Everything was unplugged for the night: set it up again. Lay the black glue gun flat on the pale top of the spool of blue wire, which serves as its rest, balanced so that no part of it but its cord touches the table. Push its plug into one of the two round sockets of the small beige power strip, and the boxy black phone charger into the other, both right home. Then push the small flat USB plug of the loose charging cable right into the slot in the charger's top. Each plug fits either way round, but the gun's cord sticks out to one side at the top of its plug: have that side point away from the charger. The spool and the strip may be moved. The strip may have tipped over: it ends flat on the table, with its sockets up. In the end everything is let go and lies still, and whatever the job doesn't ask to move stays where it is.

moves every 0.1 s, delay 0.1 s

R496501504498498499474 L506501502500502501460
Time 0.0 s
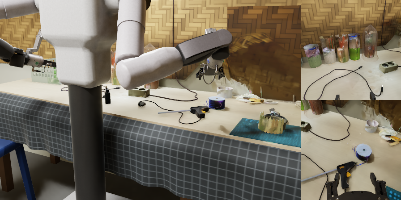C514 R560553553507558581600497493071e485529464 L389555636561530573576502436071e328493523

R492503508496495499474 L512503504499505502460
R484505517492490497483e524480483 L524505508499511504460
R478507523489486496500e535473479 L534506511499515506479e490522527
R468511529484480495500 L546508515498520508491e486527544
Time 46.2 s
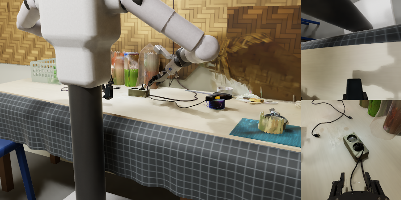C514 R499576629445561557573504568047e542519512 L448580612536585462424551540038e350498623

R480500516505489501500 L502504502481481504490
R487500511504493500500 L503505502480482503490
R494500506502497500500 L502506502480482504490
R496501502 L502506501481482504490
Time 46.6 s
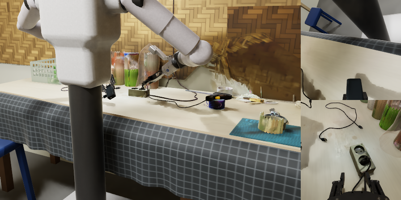C514 R494576633438557554566500576047e540522519 L449581613544574449415553503038e351499623

L502506501481481504490
L502507500480482504490
L502508500480482504490
L502508500480482504490e498514492
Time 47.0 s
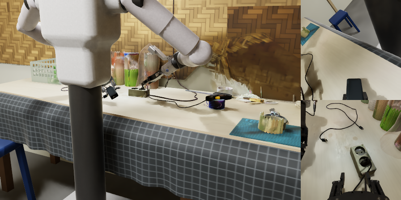C514 R493576634438557553565500576047e539522519 L451582613556560443417544465038e351502621

L501508500480482504490e496515491
L503508500480481503490
L503509500480482503490
L503509499480482503490
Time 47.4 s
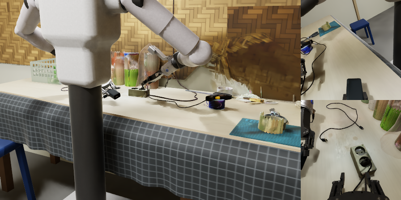C514 R493577634438557553565501576047e539522520 L452584614569546445430526434038e350507618

L502509499481483504490
L501509498483484504490
L501508500487488502490
L500507499490491502490
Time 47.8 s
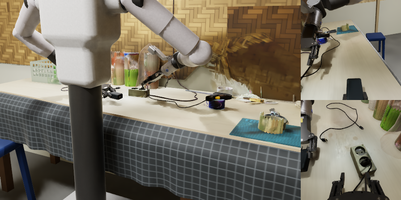C514 R493577634438557553565501576047e539522520 L453587614579537451446505416038e349510616

L501507499494495501490
L501506499497498500490
L501507500
L501509499
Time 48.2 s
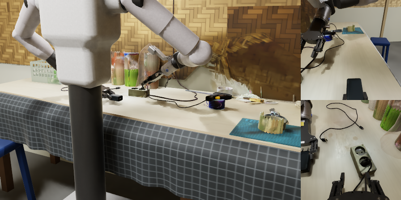C514 R493577634438557553565501576047e539522520 L453590614581535453450499413038e349512615

L501510499
L501510499
L501506499
L501502498e499504496
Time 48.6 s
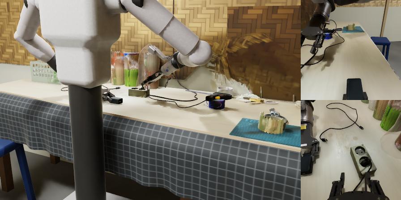C514 R493577634438557553565501576047e539522520 L453594614581535453450499413038e351514615

hold
hold
hold
hold
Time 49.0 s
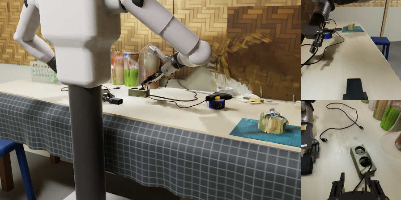C514 R493577634438557553565501576047e539522520 L453594614581535453450499413038e351515614

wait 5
L500500500500500500519
L500500500500500500519
L500500500500500500517
hold
hold
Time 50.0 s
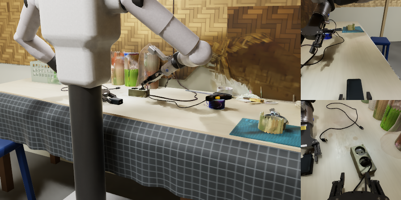C514 R493577634438557553565501576047e539522520 L453594614581535453450499413056e351514614

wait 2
L501500499502500503500
L501500499503500506500
L502497501506499510500
L502497502509499514500
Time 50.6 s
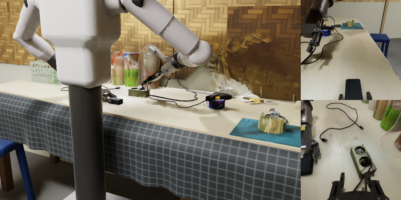C514 R493577634438557553565501576047e539522520 L453595613577545455450498413056e349511615

L504493500512500518500
L504493500515501522500
L506492499515501523500
L507492499515501523500
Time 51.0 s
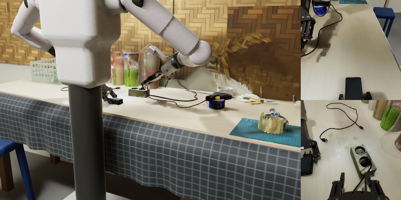C514 R493577634438557553565501576047e539522520 L453595613557575466451498413056e348506618

L508493498515501523500e523503513
L510494497516502523500e534509516
L510495495515502523500
L510497495514502523500
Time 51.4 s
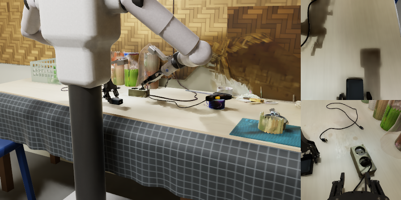C514 R493577634438557553565501576047e539522520 L454594613525596485451500413056e361505624

L509499496514502523500
L509500498515502524500
L508501499513501521500
L500502512517501523500e614417509
